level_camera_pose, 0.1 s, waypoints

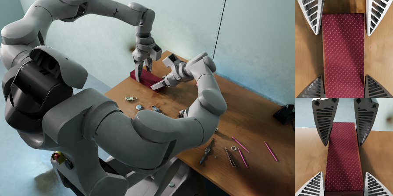R 61 946 1023, -48 74 48, 67 -4 74, 73. L -14 952 1086, -1 100 0, -65 -1 -76, 73. Camera 983, 0 72 70, 100 0 0
R515736506452574548567496574073 L496738522499600500435499424073

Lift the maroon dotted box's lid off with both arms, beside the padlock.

R516733506453574548567495574069 L496734522499600500436499423070
